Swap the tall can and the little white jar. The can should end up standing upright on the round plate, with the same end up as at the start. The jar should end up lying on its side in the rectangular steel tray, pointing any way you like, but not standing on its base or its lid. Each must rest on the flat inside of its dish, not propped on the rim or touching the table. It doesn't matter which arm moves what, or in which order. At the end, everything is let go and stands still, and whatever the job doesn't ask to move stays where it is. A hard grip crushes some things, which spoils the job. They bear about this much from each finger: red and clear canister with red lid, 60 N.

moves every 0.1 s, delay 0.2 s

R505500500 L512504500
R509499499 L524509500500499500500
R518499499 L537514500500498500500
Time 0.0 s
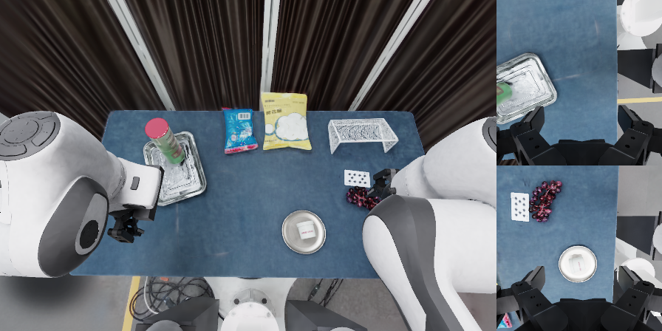C567 R564641277499600498498498400085e561556161 L439642280499600497494497400085e434556164

R525499499 L547519500500496499500
R530498498 L550522499500496499500
R535498498 L550524499500495499500
R538498498 L550524500500495499500
R539498497 L549524500500495499500
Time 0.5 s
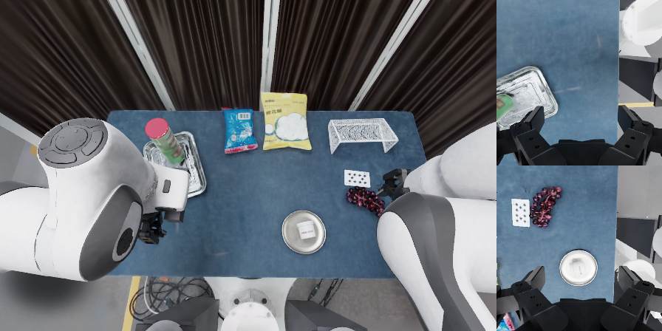C567 R570641277499600499496499400085e561556160 L451645280499600498495498400085e434555165

R529499498 L536519500499496499500
R530499498 L536519500499496499500
R534499498 L539519501499496499500
R540499498 L545520501499495498500
R532500499 L537517501499496499500
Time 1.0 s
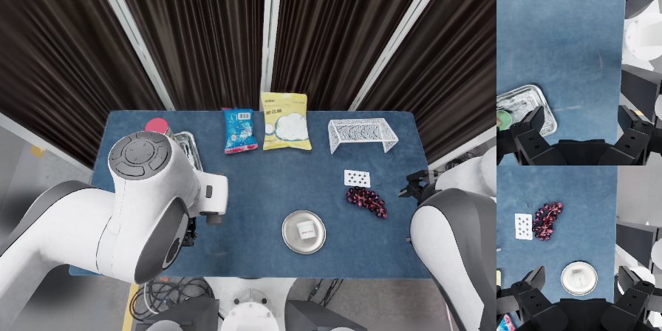C567 R581640276499600500496500400085e560556160 L466651279498600499499499400085e435554170

R532500499 L539517501499496499500
R533500499 L542517502499496498500
R537500499498498499500 L548518502499496498500
R530501499 L538515502499496498500
R529501500 L540517502498496499500
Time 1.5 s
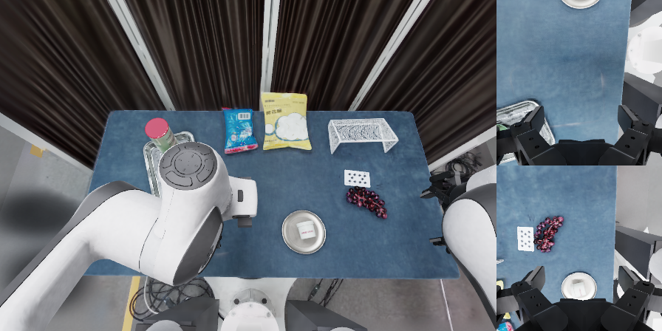C567 R592639276499600500496500400085e561555162 L479656279498600500502500400085e437552175

R527501500 L543518502498496498500
R530501500 L549520502498495498500
R524501500 L540517501498496498500
R520501500 L541518501498496498500
R517502500 L543518501498496498500
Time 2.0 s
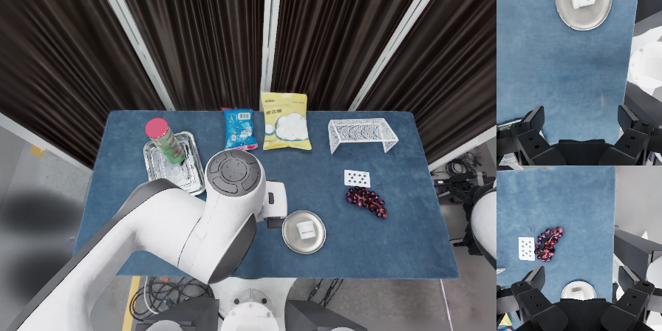C567 R601639275499600500496500400085e561554164 L493661279499600500505501400085e441550183

R516502500 L549520501498495499500
R514502500 L539516501498496499500
R511502500 L541518502499496499500
R509502500 L541519503499496500500
R508502500 L546521503500496500500
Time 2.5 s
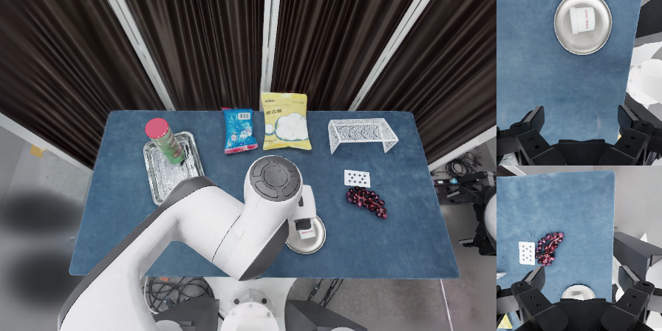C567 R605638275498600500496500400085e562554165 L507665278500600500509500400085e445549193

R508502500 L537517503
R508502500 L538520503
R506502500 L540522504499497500500
R504502500 L545525504499496500500
R502501501 L537521503499497500500
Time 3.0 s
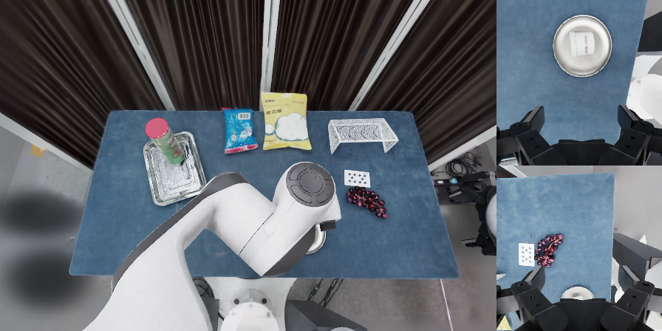C567 R606639275499600499497499400085e562553166 L519670278500600500513500401085e449549203

L537527502498497500500
L536532502499497500500
L537535502499496499500
L531531501499497499500
L524531501498497499500
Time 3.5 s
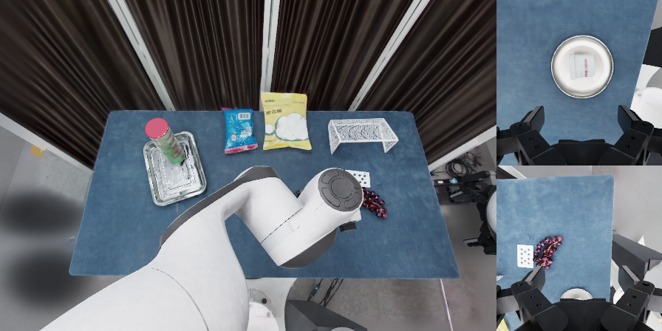C567 R607639275499600498498498400085e562553168 L531677278499600501516501401085e453551216

L518529503
L513528504
L511526504
L509523504500498500500
L509519504
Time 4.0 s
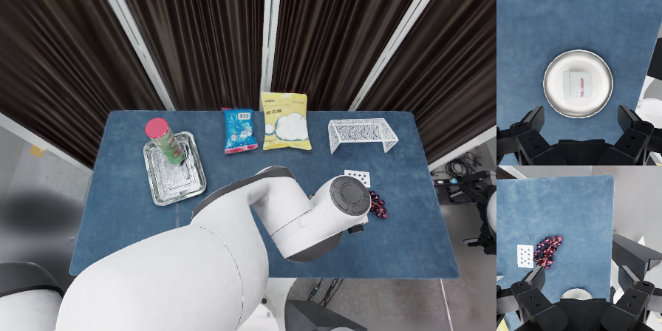C567 R607639275499600498498498400085e562553168 L538686278500600500518499402085e457555226

L508517503
L508516503
L507516503
L507516503
L506513503
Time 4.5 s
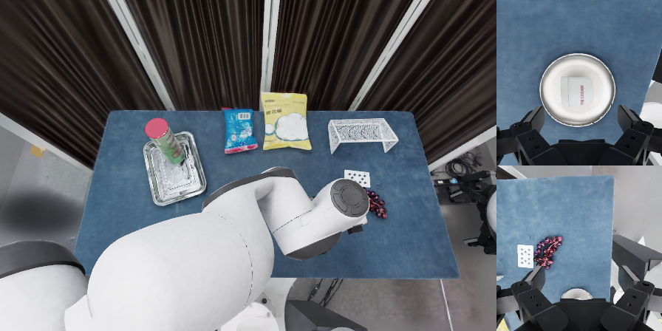C567 R607639275499600498498498400085e562553168 L539691278500600499519499402085e459558231

L505510503
L505508504
L504506504
L504506504
L504506503
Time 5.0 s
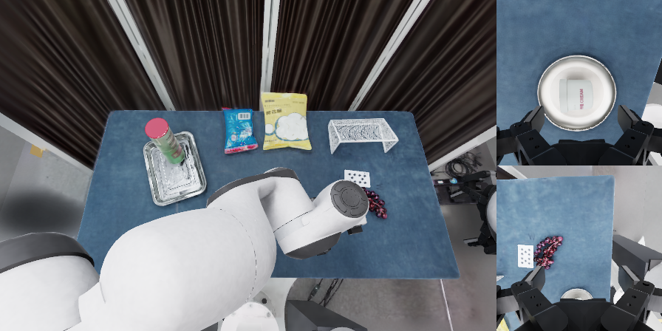C567 R607639275499600498498498400085e562553167 L540693278500600499519499402085e460559233

L503506502
L503505501
L501503501
hold
hold
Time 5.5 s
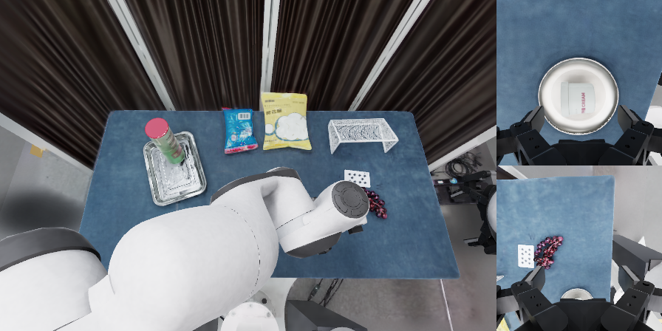C567 R607639275499600499498499400085e562553167 L541695279500600499520499402085e460560234

hold
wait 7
L498510501501499500500
L497519502
L496523501
L497527499
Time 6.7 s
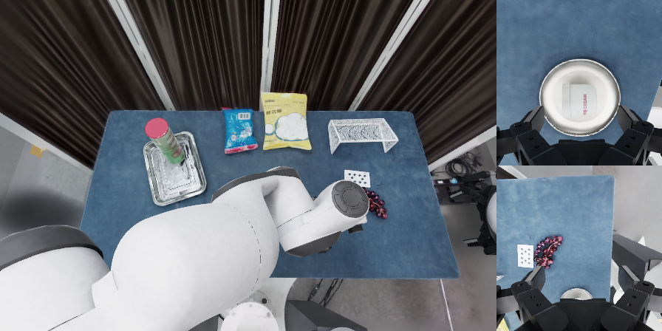C567 R607639275499600498498498400085e562553167 L541696279500600500520500402085e461560235

L499526498
L500524499
L501520499
L502517499
L502515500
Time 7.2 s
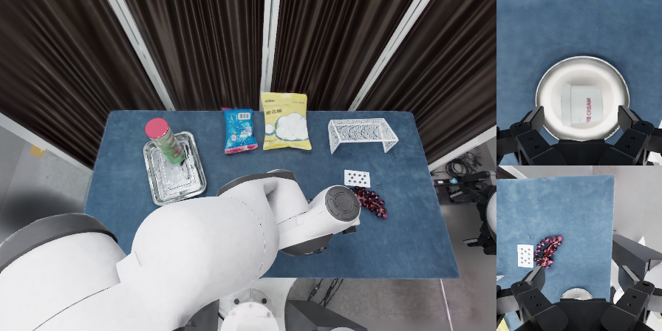C567 R607639275499600498498498400085e562553167 L540703280500600501520501402085e463563238

L503514500
L503514501
L503512501
L503509502
L503507502
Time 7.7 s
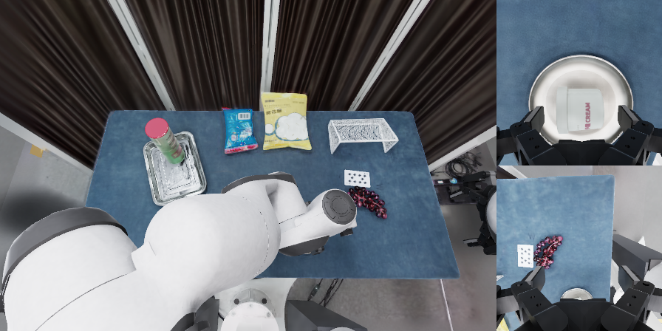C567 R607639275499600498498498400085e562553167 L539707279500600501520501402085e464565240

L503505502
L503504502
L503504502
L503504502
L502503501
L501502501
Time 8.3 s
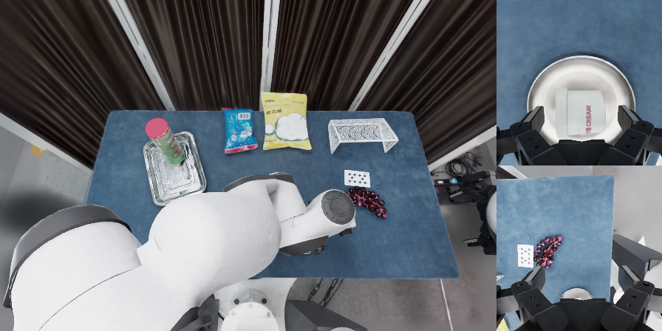C567 R607639275499600498498498400085e562553167 L540708279500600501520501402085e465566241

hold
hold
hold
hold
L500499499500500500460
L500499499500500500460
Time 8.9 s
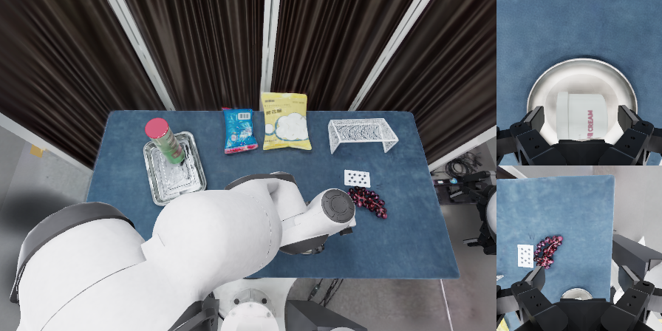C567 R607639275499600499498499400085e562553167 L540709280500600500521500402085e466567242

L500499499500500500460
L500498499500500500460
L500498500500500500460
L499498500500500500460
L499498499500500500460
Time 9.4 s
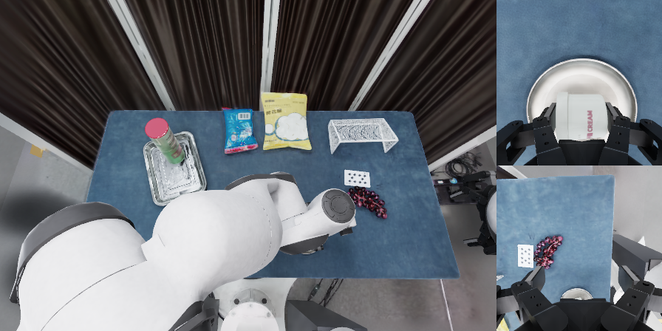C567 R607639275499600499498499400085e562553167 L540709280500600500521500402050e466567242

L499498499500500500460
L499491499500500500460
L499484499
L499469499
L498456498
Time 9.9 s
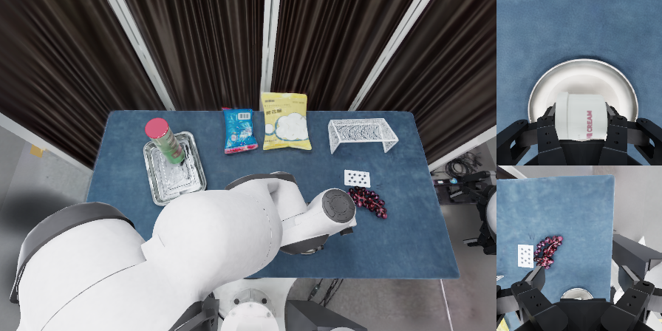C567 R607639275499600499498499400085e562553167 L540709280501600501521500402046e465566242

L495461496
L492472496
L490485494498501502490
L490495492497501502490
L491499492496501502490
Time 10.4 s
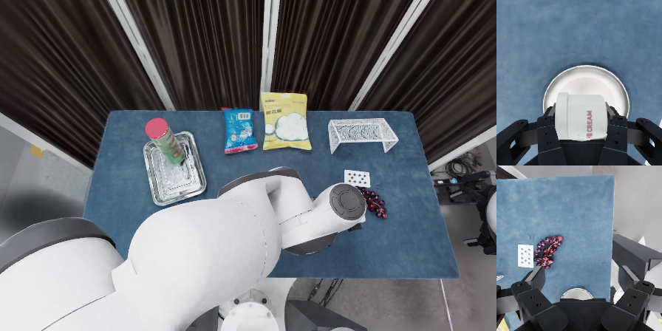C567 R607639275499600499498499400085e562553167 L542698281502600503522503402046e463562237

L492498493496501502490
L494497496497501501490
L497496498
L498497499
L499498499
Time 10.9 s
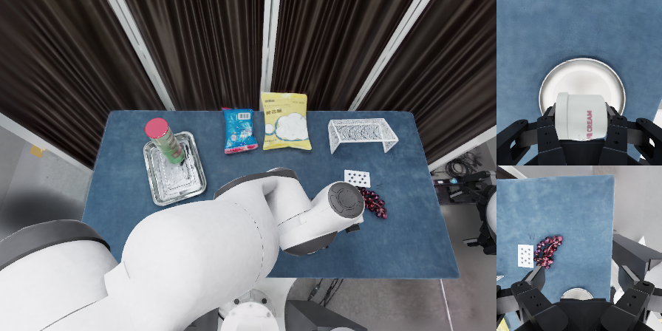C567 R607639275499600499498499400085e562553167 L540698280500600500521500402046e462561236

hold
hold
hold
hold
hold
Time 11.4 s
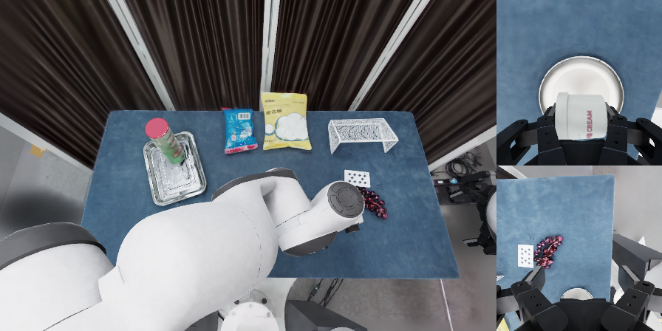C567 R607639275499600499498499400085e562553167 L540697279500600500521500402046e461561235

L487498506500504500490
L473495512500508500490
L470494513500509500490
L463492515501511500490
L461491515501513499490
L458490514501515499490
L468492511501512499490
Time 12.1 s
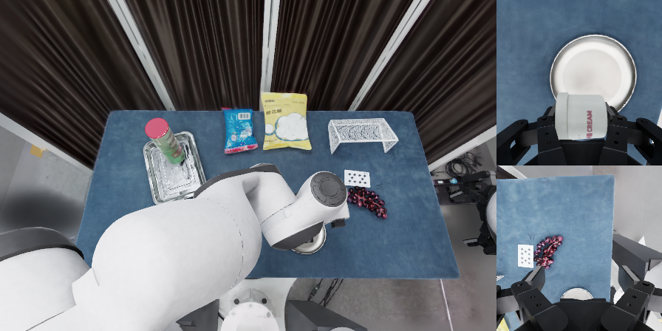C567 R607639275499600499498499400085e562553167 L531696284499600499511499401046e457559234

L467494512502512499490
L466495513502513499490
L462497515502515498490
L470497513502512498490
L469498514502512498490
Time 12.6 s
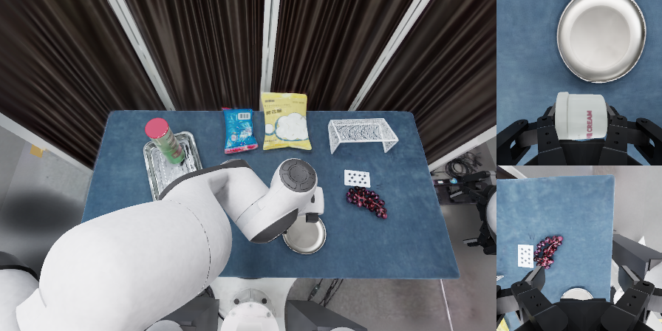C567 R607639275499600499498499400085e562553167 L516694289498600498494498400046e452556230

L468499515502513498490
L464499517502515497490
L470500515502512497490
L468500516503512498490
L466500517503513498490
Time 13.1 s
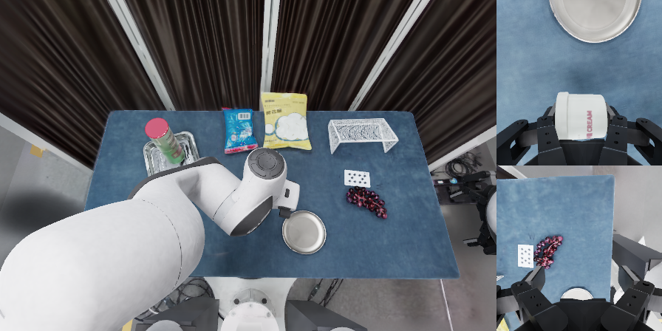C567 R607639275499600499498499400085e562553167 L501694294499600497477497403046e448554227

L462499519503515498490
L469499517503512498490
L467499518503512498490
L465500519503513498490
L461500521503515499490
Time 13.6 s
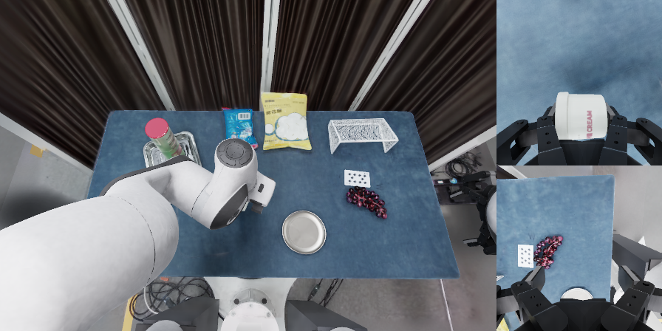C567 R607639275499600499498499400085e562553167 L488694299499600497461497408046e445553226

L468500518503512499490
L467501518503512499490
L466501519503513499490
L461501521503515499490
L468500518503512499490
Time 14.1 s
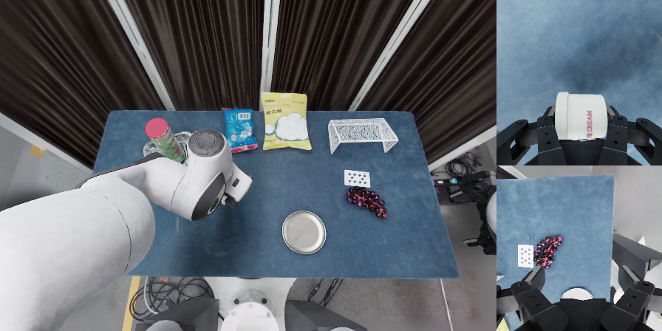C567 R607639275499600499498499400085e562553167 L474693305499600497446497416046e442553226

L466500520503512499490
L465500521503513499490
L461500524503515499490
L469500522503512499490
L467502524502512499490
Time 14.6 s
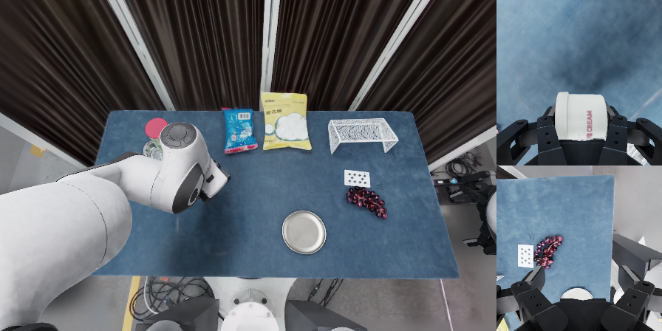C567 R607639275499600499498499400085e562553167 L460693309499600497433497426046e438553227

L466504525502514499490
L462506527502515499490
L469508524501512499490
L473519522501511499490
L479527520501511499490
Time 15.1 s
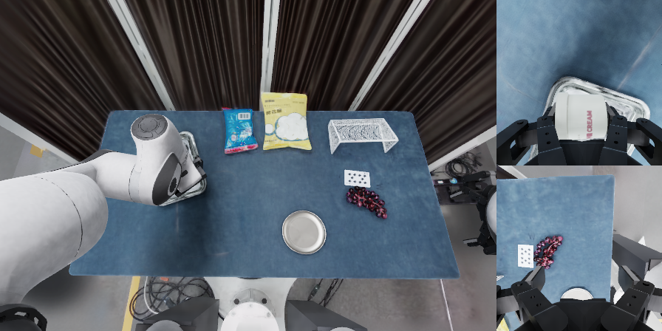C567 R607639275499600499498499400085e562553167 L446692314499600499422499438046e435553228

L483532519501511500490
L488528517501509500490
L493527516502506500490
L496524515502504500490
L497523514503503501490
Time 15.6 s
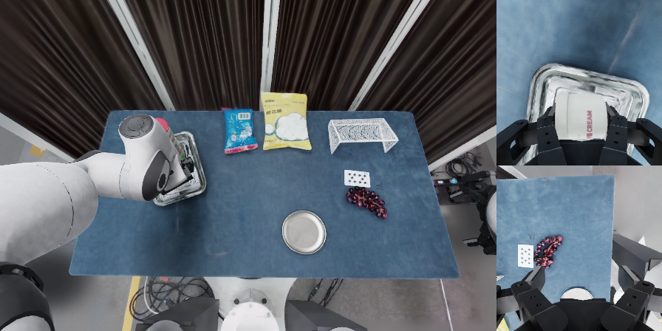C567 R607639275499600499498499400085e562553167 L439698317501600498415499447046e431556234

L497521514502502501490
L497520513
L498519513
L499518513503500501490
L500518513503500501490
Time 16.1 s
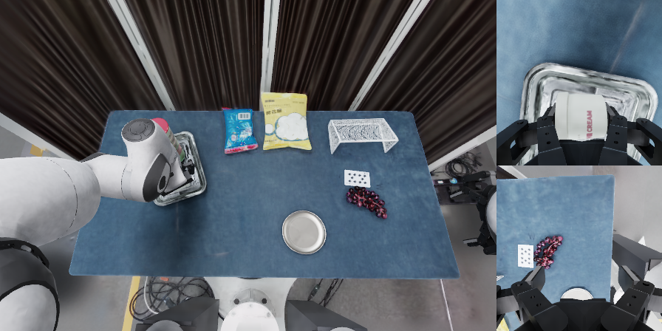C567 R607639275499600499498499400085e562553167 L438704317501600497414499449046e429558238

L500516512503500501490
L500514512503500501490
L500511512503500502490
L500509512503499502490
L500508512502499502490
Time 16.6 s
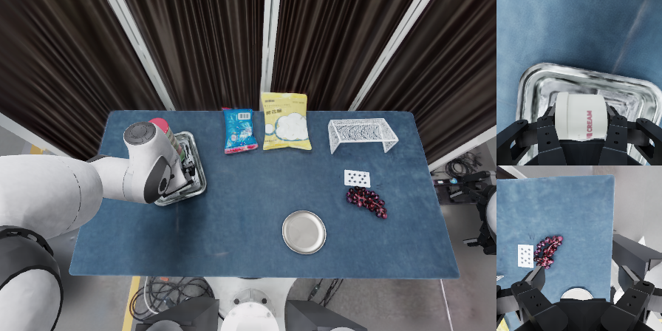C567 R607639275499600499498499400085e562553167 L438707317502600497414500450046e428560241

L500508512
L500507510
L500506507
L500504504
hold
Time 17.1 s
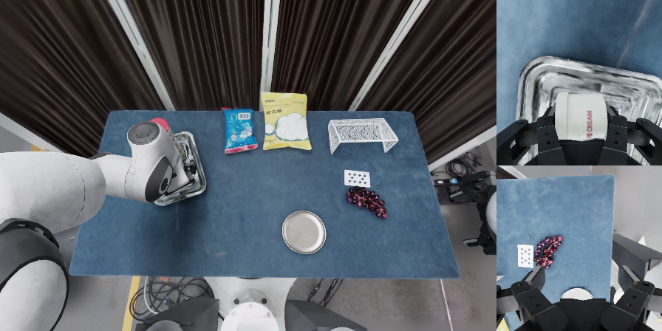C567 R607639275499600498498498400085e562553167 L438708320500600499414499449046e428561243

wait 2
L500499499
L500499499
L500499499
L500499499
L500499499
L500499499
L500499499
L500498499500500500539
L500498499500500500539
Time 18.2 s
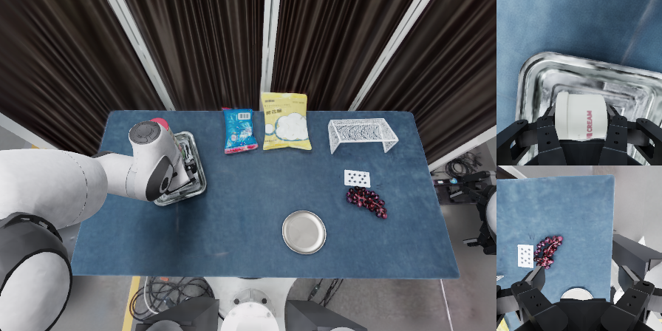C567 R607639275499600498498498400085e562553167 L438709321500600499414499449046e428562244

L500498498500500500539
L500498498500500500531
L500486498500500500522
L500473498500500500513
L500452498
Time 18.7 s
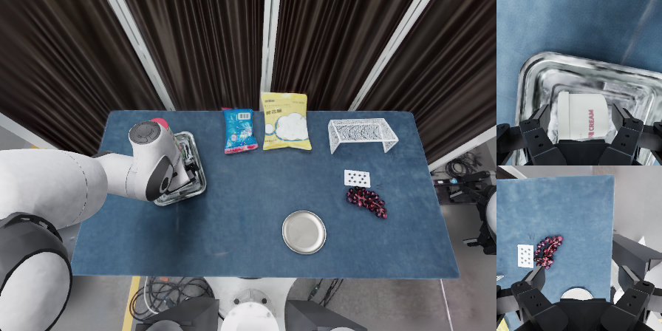C567 R607639275499600498498498400085e562553167 L438709321500600499414500449076e428561243

L501435495
L500423493
L500417491
L500417490
L501419490
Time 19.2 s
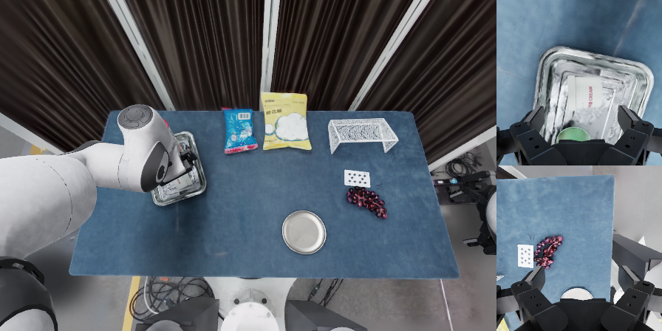C567 R607639275499600498498498400085e562553167 L438692323499600501415499448085e432555233

L498427500498502498500
L495435510498502497500
L492457523498502497500
L488476533497502496500
L487491537496502496500
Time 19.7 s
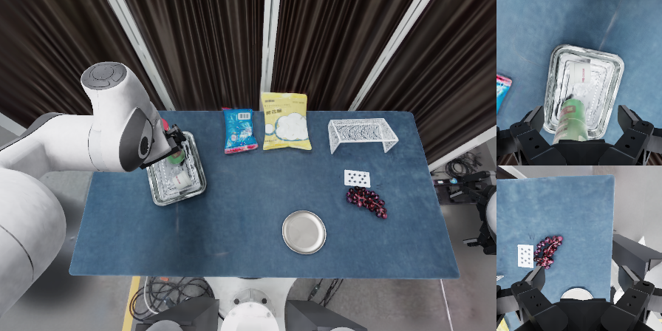C567 R607639275499600498498498400085e562553167 L436662325497600502415498448085e438550216

L490502530496502496500
L490507529495502497500
L491508526496503498500
L492506524496503498500
L492504521496502498500
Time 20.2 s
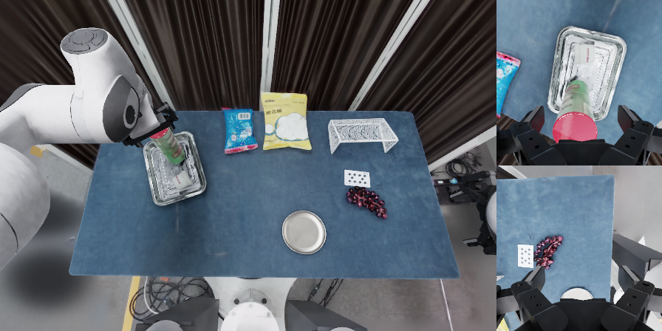C567 R607639275499600498498498400085e562553167 L432657335498600503415500447085e435551221

L493503518496502498500
L493502515497502499500
L494503513497503499500
L495503511497502499500
L495503510496502499500
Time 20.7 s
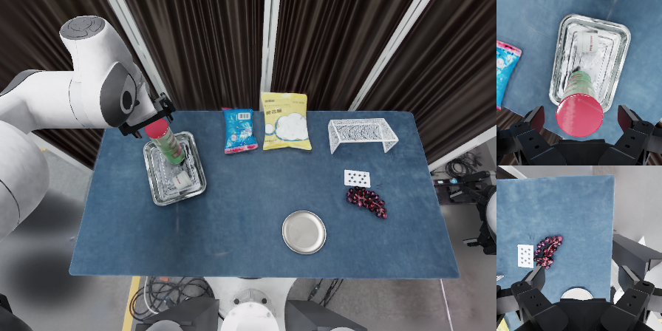C567 R607639275499600498498498400085e562553167 L430657342499600503415501447085e432553228

L495503510496502499500
L496503508497502499500
L497503506497502499500
L498503503497502499500
L499502501497502499500
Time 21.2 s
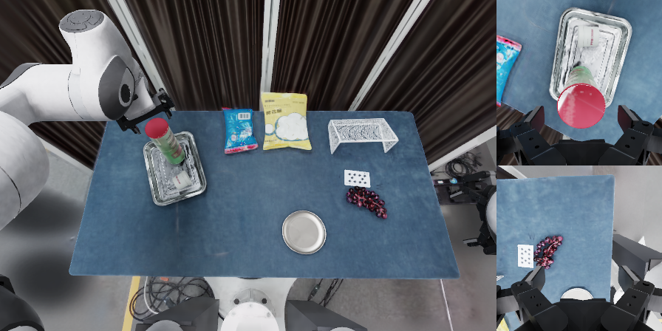C567 R607639275499600498498498400085e562553167 L428657345499600502415500448085e431554231

L499502501497502499500
L499502500497502499500
L499502501498502499500
L499502501
hold
